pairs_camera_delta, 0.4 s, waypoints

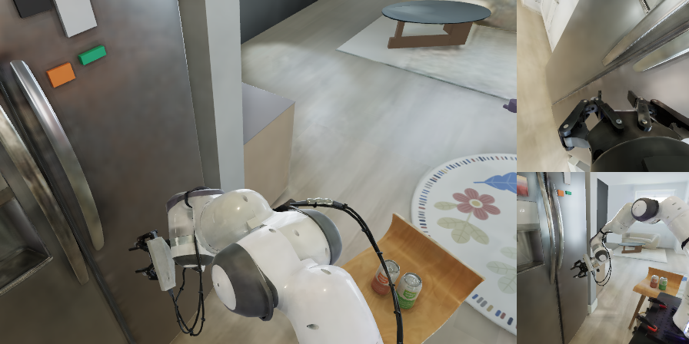R -356 256 1137, -87 25 42, -28 -96 -1, 62. Camera 1781, 0 -74 -67

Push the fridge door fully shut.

position x=+38 y=+7 z=-43 rotation rx=+0.3 ry=-1.4 rz=-0.1 grip=+26
